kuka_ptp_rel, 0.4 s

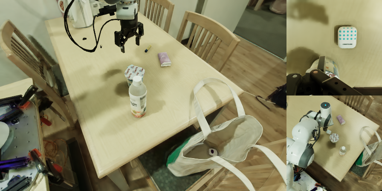R joints 5 32 10 -107 -8 137 98, 617 153 139, -1 0 -100, 97 22 -1, 87. Camera 358 -423 556, 31 54 -78, 87 -50 0

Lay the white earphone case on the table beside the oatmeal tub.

PTP_REL {A1 -0.21, A2 -0.04, A3 0.21, A4 0.04, A5 -0.16, A6 -0.04, A7 0.11}
GRIP(87.8)
